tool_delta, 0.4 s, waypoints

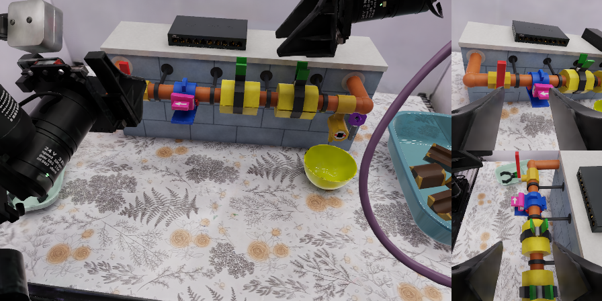R 98 196 462, -97 22 7, 8 2 100, 63. L -140 232 377, 21 -16 96, 95 -20 -24, 56. Camera 519, 3 69 72, 100 -4 0

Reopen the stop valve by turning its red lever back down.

R500500500500500500501 L463465526515482523501
